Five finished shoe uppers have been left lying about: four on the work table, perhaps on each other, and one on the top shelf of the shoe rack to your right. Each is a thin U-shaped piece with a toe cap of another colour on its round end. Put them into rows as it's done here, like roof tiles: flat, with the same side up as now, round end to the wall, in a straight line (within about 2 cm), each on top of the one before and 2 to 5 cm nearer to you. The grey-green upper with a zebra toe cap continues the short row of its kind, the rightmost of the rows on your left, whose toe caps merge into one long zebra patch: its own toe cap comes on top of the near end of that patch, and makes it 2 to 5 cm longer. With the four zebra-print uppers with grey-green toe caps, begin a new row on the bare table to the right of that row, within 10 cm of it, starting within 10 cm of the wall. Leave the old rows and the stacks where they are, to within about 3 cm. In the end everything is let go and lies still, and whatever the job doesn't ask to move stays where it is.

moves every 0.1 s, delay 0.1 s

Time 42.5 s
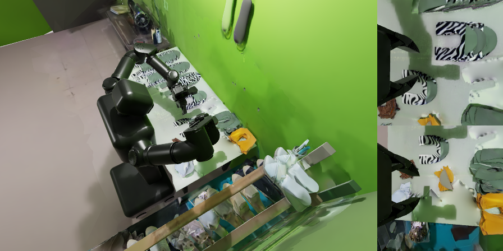C560 R512780381498600501551502414066e507658326 L484795450500600501551501414069e420706499

R523484466497501497500 L493501460
R515491479497501497500e454477559 L496501480
R511496488497501497500 L497500493
R502500498
hold
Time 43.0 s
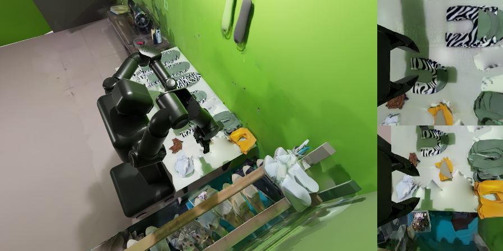C560 R518775371500600500550500413066e486641346 L482795437500600500551500414069e426708496

hold
hold
L500511500
L501523499500501501500
L499529499
L499527499
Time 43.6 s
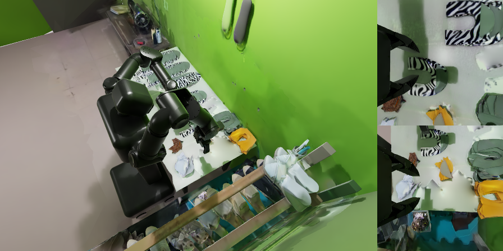C560 R518775371500600500550500413066e486641347 L482801436500600500550501413069e427710496

L499519500
L499513500
L500506500
L499503500
hold
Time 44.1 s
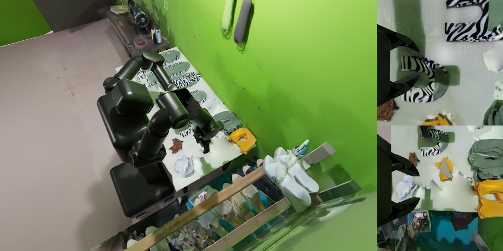C560 R518775371500600500550500413066e486641347 L482807436499600500550501413069e429713495

hold
L500502500500500500494
L500502500500500500494
L500501500500500500488
L501501500500500499488
L500501500500500500488
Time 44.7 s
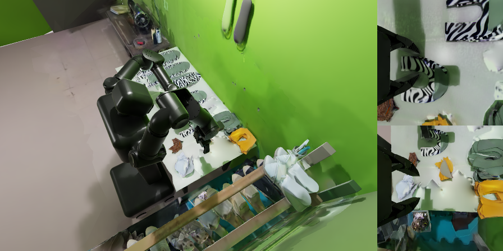C560 R518775371500600500550500413066e486641347 L482808436499600501550501413062e429713495

L499501500500500500488
L499497500500500500488
L499495499499500500488
L498486500499500500488
L499480500500500500488
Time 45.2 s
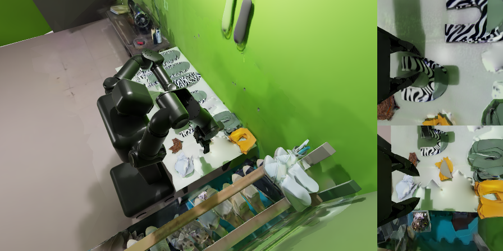C560 R518775371500600500550500413066e486641347 L481806436499600500550501414050e428712495

L502477500501500499494
L502476499500501500494
L502484500500501500494
L503493501500500499504
L500498501
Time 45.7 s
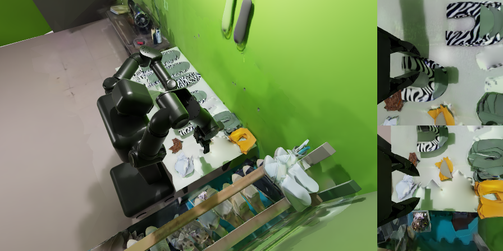C560 R518775371500600500550500413066e486641347 L481798436499600500550501413049e427708496

L500498500
L501498500
L501498500
hold
hold
hold
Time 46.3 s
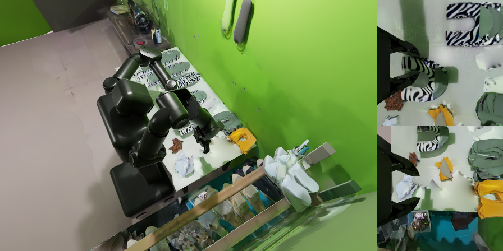C560 R518775371500600500550500413066e486641347 L481797436499600500550500413049e426708497

hold
L500499514
L500498527
L501497545
L501497555
L502497562
L501496563
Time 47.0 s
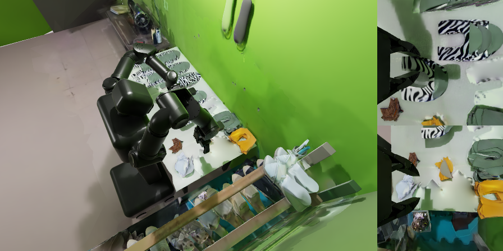C560 R518775371500600500550500413066e486641347 L481796455499600500549500413049e416706500

L501496564
L501497564501498499500
L501505559
L500513554
L499522533
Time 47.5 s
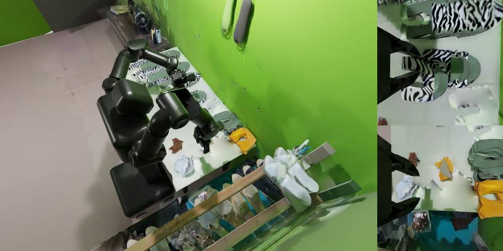C560 R518775371500600500550500413066e486641347 L481795485501600500550500413049e409704502

L498527515
L497522502
L497515501
L499508500
L499504500
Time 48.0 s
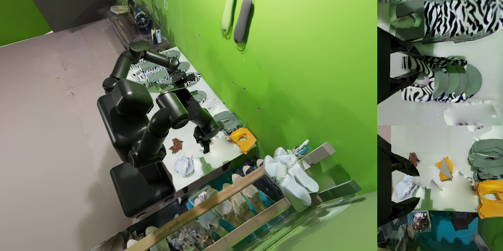C560 R518775371500600500550500413066e486641347 L481804491500600500550500414049e410707502

L500502501
L500502501
hold
hold
hold
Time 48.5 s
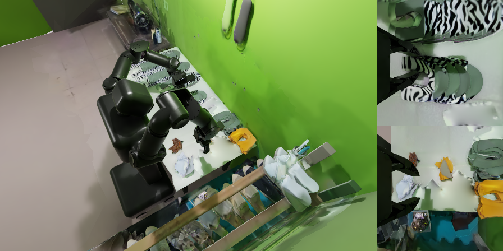C560 R518775371500600500550500413066e486641347 L481805492500600500550500414049e410708502

hold
L500500500500499500519
L500500500500499500519
L499499500500500501516
L499498499500500501506
L500485500
